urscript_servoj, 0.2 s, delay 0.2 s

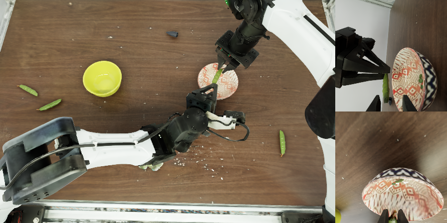R joints 25 138 129 -79 -16 63, 410 -160 90, -10 25 -96, -63 -77 -13, 9. L joints -66 138 85 36 -33 68, 334 -128 94, 83 -51 -23, -31 -8 -95, 24. Camera 31 -19 726, 36 2 -93, 3 -100 -1
servoj([0.4352, 2.4140, 2.2475, -1.3872, -0.2822, 1.1044]) # right
rq_move(230) # right
servoj([-1.1602, 2.4007, 1.4872, 0.6354, -0.5846, 1.1846]) # left
rq_move(186) # left

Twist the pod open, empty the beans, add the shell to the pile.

rq_move(237) # right
servoj([-1.1425, 2.4153, 1.5127, 0.6326, -0.5807, 1.5881]) # left
rq_move(200) # left
